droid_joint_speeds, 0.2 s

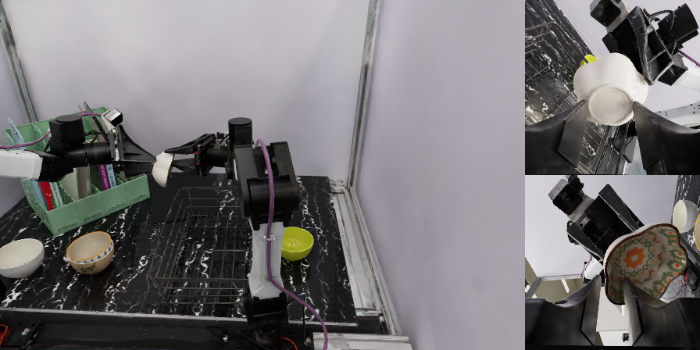R joints 13 85 53 28 -64 92, 302 -58 311, 22 97 -3, -10 -1 -100, 28. L joints -28 82 54 23 39 -47, 307 1 292, 39 -92 -6, -57 -29 77, 54. Camera -547 -319 732, 87 4 -48, 4 -100 0

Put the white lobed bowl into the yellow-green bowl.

[0.00, 0.00, 0.01, 0.00, 0.00, 0.00, 0.70, 0.00, 0.00, 0.00, 0.00, 0.00, 0.00, 0.87]
